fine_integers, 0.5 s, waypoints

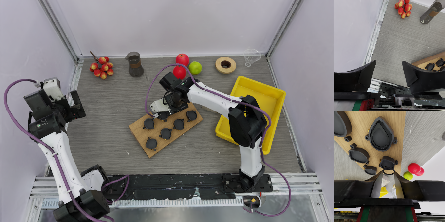R 352 -23 110, 28 21 -94, 83 45 34, 36. L 235 406 253, 75 19 -63, 29 -96 5, 84. Camera -173 15 951, 50 1 -87, -1 -100 -2
35216,-2314,10974,15100,25545,4845,3648,23508,40578,25336,-27323,-4349,-13100,8420

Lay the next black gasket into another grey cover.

35355,-1957,10589,15107,25396,5061,2994,23508,40578,25335,-27329,-4347,-13097,8420
